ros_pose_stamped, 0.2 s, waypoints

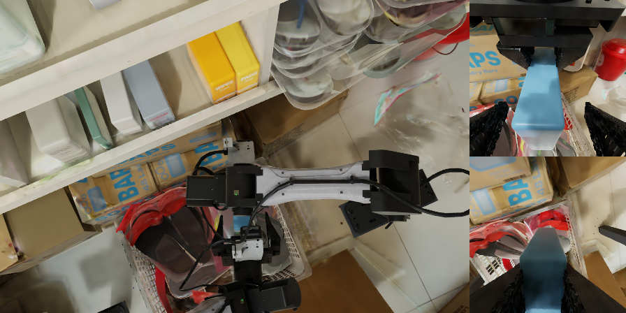R 164 -69 429, 17 -6 -98, -34 -94 0, 31. L 94 -48 425, 89 -32 -33, -34 -94 1, 93. Camera 56 -10 1558, 15 -6 -99, -40 -92 0
right_pose: {position: {x: 0.1641, y: -0.0690, z: 0.4288}, orientation: {x: 0.981, y: -0.172, z: 0.087, w: 0.016}}
right_gripper: {position: 0.0310}
left_pose: {position: {x: 0.0943, y: -0.0485, z: 0.4247}, orientation: {x: 0.804, y: -0.138, z: 0.570, w: 0.103}}
left_gripper: {position: 0.0934}

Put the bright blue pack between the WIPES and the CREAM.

right_gripper: {position: 0.0003}
left_pose: {position: {x: 0.0954, y: -0.0432, z: 0.4216}, orientation: {x: 0.800, y: -0.148, z: 0.575, w: 0.092}}
left_gripper: {position: 0.0937}
